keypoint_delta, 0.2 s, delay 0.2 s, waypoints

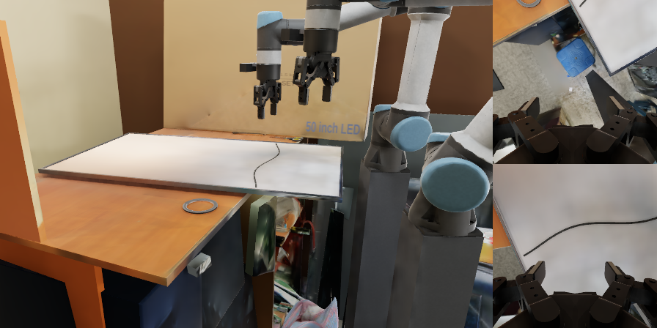R 68 209 1169, 0 100 0, 53 1 85, 74. L 161 122 860, -3 100 0, 71 2 70, 85. Camera 430, 0 31 95, 100 0 0

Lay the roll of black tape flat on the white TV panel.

R406571375529501521474500480 L500500500
